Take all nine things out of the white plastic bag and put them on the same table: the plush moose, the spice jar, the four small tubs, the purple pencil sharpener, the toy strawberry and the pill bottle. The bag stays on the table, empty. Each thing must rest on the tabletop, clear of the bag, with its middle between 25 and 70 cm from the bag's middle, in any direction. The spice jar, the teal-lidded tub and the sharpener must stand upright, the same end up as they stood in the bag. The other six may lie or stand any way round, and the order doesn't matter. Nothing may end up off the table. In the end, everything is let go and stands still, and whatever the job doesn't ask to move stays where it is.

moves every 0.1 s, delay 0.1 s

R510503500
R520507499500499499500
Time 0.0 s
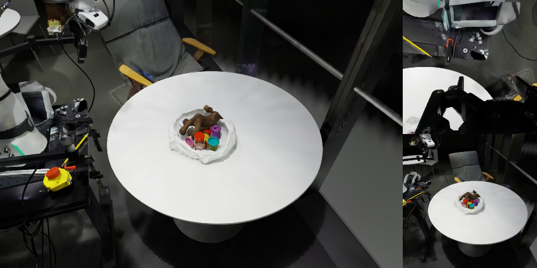C545 R383629488464592513464473589083e316525415

R544515498499497497500
R566522495498495496500
R584528494498493495500
R594533495497492495500
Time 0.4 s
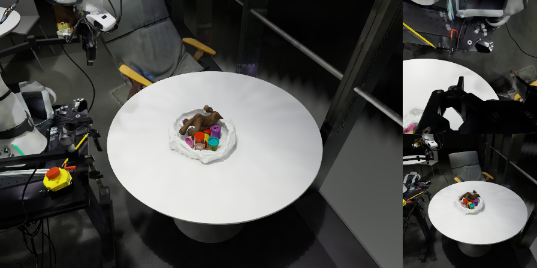C545 R396633487469594512460476589083e325524420

R600536495497491494500
R601537496496490493500
R601537497496489492500
R601536497497489492500
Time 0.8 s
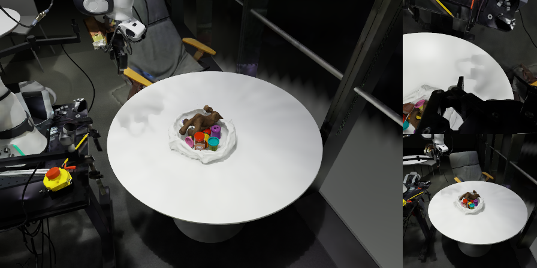C545 R424643485476597507452482586083e346523430

R601535497497489491500
R602535496497489491500
R602535496497489490500
R602535496498489490500
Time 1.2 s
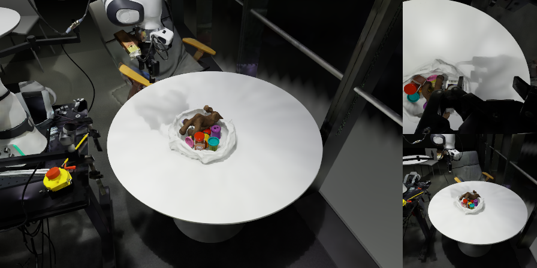C545 R452653484486599503442489581083e366529438

R602536496498490491500
R602536496498491491500
R601535496498492492500
R599535496498492493500
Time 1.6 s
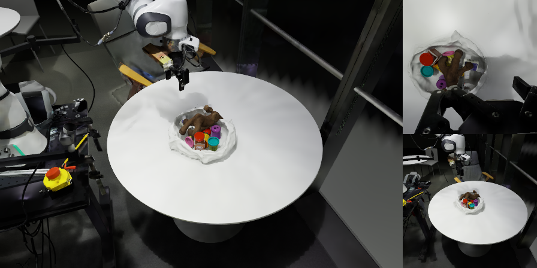C545 R479663483495600501436496576083e384540443

R583538497498494495500
R568541498499495496500
R545537499499496498500
R529531499499497498500
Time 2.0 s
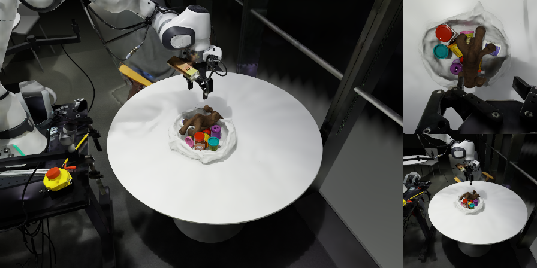C545 R498674482498600501433498574083e397553446

R518518499499498498500
R512507499
R509500498
R508497497
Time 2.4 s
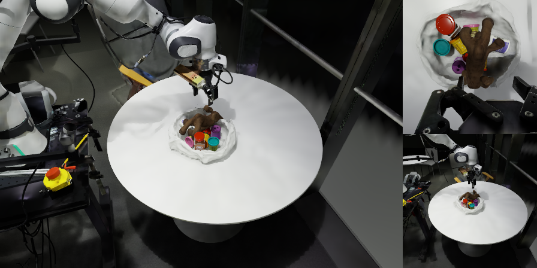C545 R501679483499600501433498574083e401559447

R506498497
R505499496
R504500496
R503500497
